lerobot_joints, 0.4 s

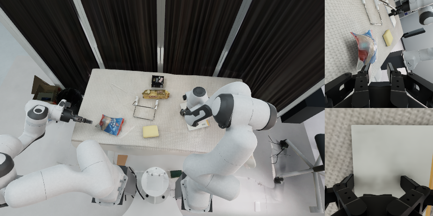R joints -28 22 26 -145 -41 167 -28, 451 -208 9, 7 1 -100, 33 -94 2, 85. L joints 122 61 -68 -128 12 99 8, 297 423 113, -5 -90 -42, -36 -38 85, 30. Camera -122 -34 1190, 45 1 -89, 7 -100 2
{"right_j1.pos": -28.1, "right_j2.pos": 22.1, "right_j3.pos": 25.9, "right_j4.pos": -145.5, "right_j5.pos": -41.4, "right_j6.pos": 166.5, "right_j7.pos": -28.2, "right_grip.pos": 100, "left_j1.pos": 121.6, "left_j2.pos": 60.6, "left_j3.pos": -67.8, "left_j4.pos": -128.5, "left_j5.pos": 11.8, "left_j6.pos": 99.2, "left_j7.pos": 8.4, "left_grip.pos": 36}

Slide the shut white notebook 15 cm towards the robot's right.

{"right_j1.pos": -27.9, "right_j2.pos": 21.9, "right_j3.pos": 25.9, "right_j4.pos": -145.6, "right_j5.pos": -41.2, "right_j6.pos": 166.4, "right_j7.pos": -28.1, "right_grip.pos": 100, "left_j1.pos": 117.4, "left_j2.pos": 62.2, "left_j3.pos": -62.5, "left_j4.pos": -123.1, "left_j5.pos": 10.8, "left_j6.pos": 97.2, "left_j7.pos": 7.5, "left_grip.pos": 35}
